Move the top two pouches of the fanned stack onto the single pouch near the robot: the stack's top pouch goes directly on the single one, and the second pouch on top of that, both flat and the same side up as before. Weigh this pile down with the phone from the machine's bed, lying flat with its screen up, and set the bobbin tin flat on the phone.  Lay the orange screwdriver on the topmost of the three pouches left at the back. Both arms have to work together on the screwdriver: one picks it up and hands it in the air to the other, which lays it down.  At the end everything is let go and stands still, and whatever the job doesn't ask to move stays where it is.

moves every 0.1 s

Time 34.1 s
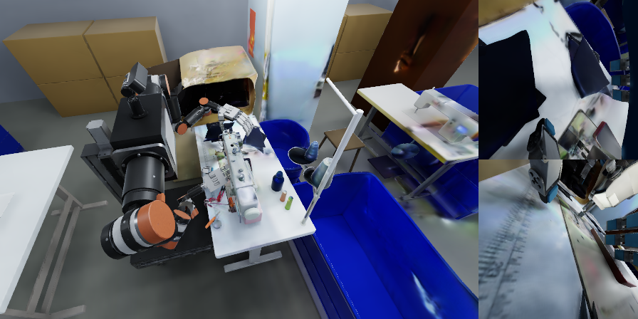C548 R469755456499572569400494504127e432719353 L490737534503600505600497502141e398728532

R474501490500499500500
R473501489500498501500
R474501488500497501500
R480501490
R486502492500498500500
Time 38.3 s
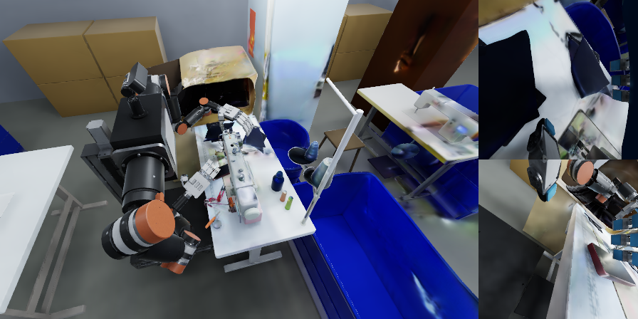C548 R434751445471573562406491466137e445725332 L490737534503600505600497502141e398728532

R519498518500508500500
R513499513500506500500
R507500506500503500500
R501500501
R500500500
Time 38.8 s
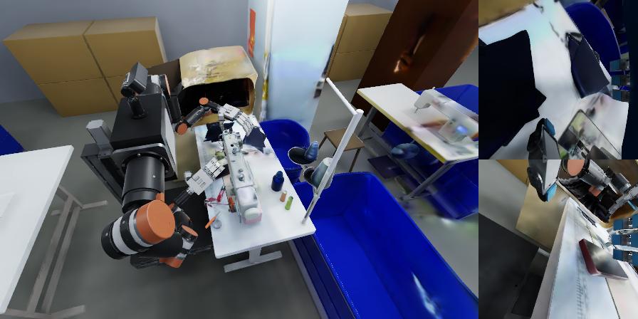C548 R439751450475573564404491472137e442724337 L490737534503600505600497502141e398728532

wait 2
R505502504
R509505508
R507506506
R504506503
R502505501500500500487
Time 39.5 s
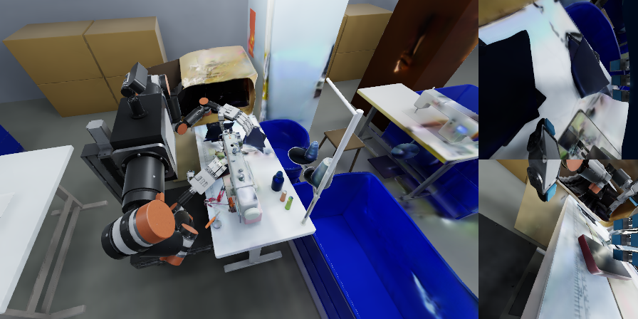C548 R442753452475573564404491472134e442724338 L490737534503600505600497502141e398728532

R500503500500500500487
R492502493500497500500
R485502486500495500500
R479503480500493500500
R474503477500492500500
